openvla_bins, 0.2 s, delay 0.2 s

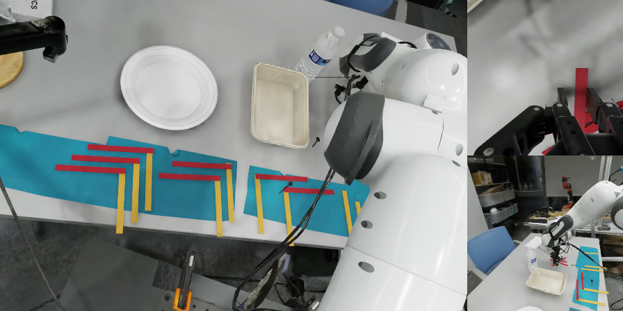R 288 -83 1106, -34 38 86, 57 -65 51, 27. Camera 865, 31 -36 -88

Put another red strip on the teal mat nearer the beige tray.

128 128 128 128 128 128 76
